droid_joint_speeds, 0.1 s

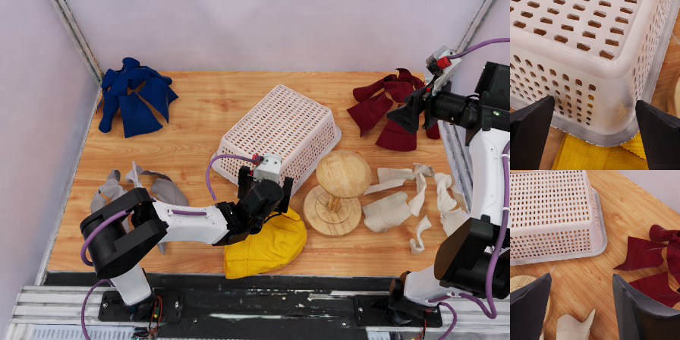R joints -18 84 82 -36 -57 -33, 390 -293 289, 66 66 -34, 70 -71 -1, 60. L joints -59 97 44 22 -39 -21, 297 2 77, 88 -24 -41, -27 -96 0, 80. Camera -170 13 951, 51 3 -86, 2 -100 -2

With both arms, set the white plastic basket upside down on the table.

[0.00, 0.00, 0.00, 0.00, 0.00, 0.00, 0.30, 0.00, -0.02, -0.04, 0.06, 0.04, 0.00, 0.08]
